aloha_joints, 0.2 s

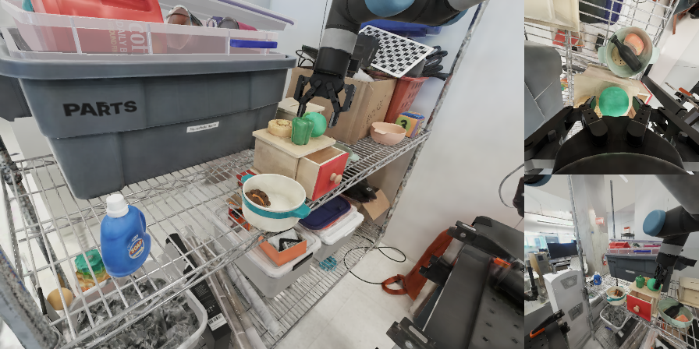R joints -206 -46 69 -103 -79 48, 718 -143 148, -8 25 -96, -96 -27 1, 72. Camera 358 372 345, 61 -60 -51, -66 -75 9
[-3.590, -0.799, 1.206, -1.795, -1.376, 0.830, 0.84]

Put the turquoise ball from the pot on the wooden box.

[-3.590, -0.827, 1.179, -1.741, -1.376, 0.829, 0.84]
